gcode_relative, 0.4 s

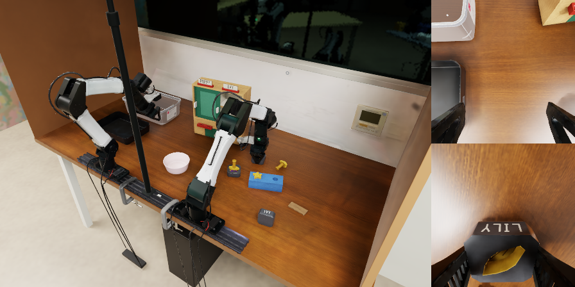R 458 -259 19, 1 -2 -100, 96 26 1, 60. L 290 248 163, 50 1 -87, 0 -100 -1, 87. Camera -598 -742 901, 67 47 -57, 57 -82 -1

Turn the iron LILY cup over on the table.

T1 G91 G1 X0.6 Y1.5 Z10.9 A-0.1 B-0.2 C-0.1 S81.6
T2 G91 G1 X0.0 Y0.0 Z0.0 A0.0 B0.0 C0.0 S87.2
